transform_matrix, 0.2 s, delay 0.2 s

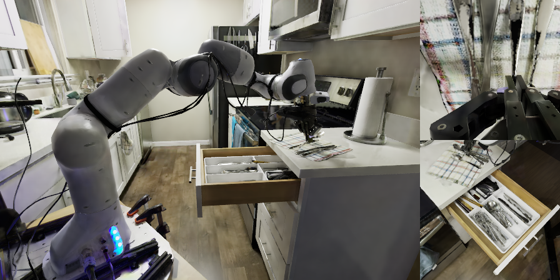R 791 -307 44, 23 -15 -96, 41 91 -4, 7. Camera -134 -568 361, 68 64 -34, 68 -73 -1
matrix: -0.882 0.410 0.235 0.791 0.384 0.911 -0.148 -0.307 -0.274 -0.040 -0.961 0.044; gripper: 0.007

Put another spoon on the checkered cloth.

matrix: -0.889 0.386 0.246 0.793 0.372 0.923 -0.102 -0.307 -0.266 0.001 -0.964 0.027; gripper: 0.022
